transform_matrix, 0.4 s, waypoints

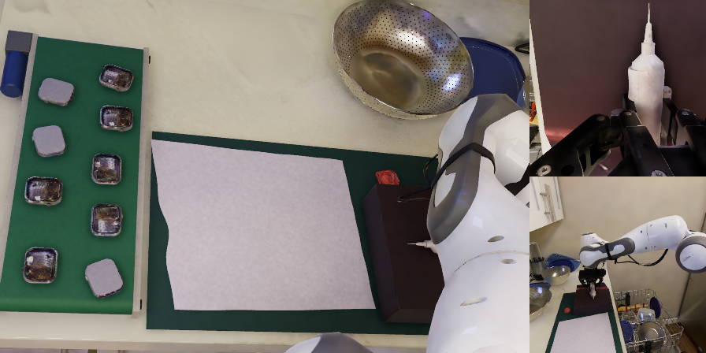R 490 -572 81, 1 1 -100, 100 -8 1, 27. Camera 145 -9 859, 49 -30 -82, -16 -96 25
matrix: 0.083 0.997 0.006 0.490 0.997 -0.083 0.006 -0.572 0.006 0.006 -1.000 0.081; gripper: 0.027

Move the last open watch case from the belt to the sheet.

matrix: 0.092 0.996 0.005 0.501 0.996 -0.092 0.002 -0.555 0.002 0.005 -1.000 0.109; gripper: 0.085
